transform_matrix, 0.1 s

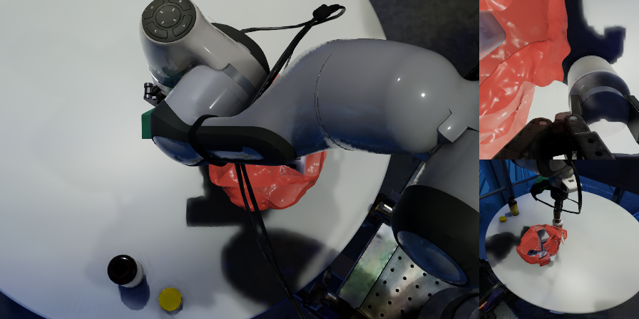R 592 -62 92, 0 0 -100, 84 55 0, 40. Camera 314 199 1184, 14 -21 -97, -83 -56 0
matrix: -0.550 0.835 -0.002 0.592 0.835 0.550 -0.002 -0.062 -0.001 -0.002 -1.000 0.092; gripper: 0.040

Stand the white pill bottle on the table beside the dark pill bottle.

matrix: -0.547 0.837 -0.002 0.592 0.837 0.547 0.001 -0.058 0.002 -0.001 -1.000 0.105; gripper: 0.000
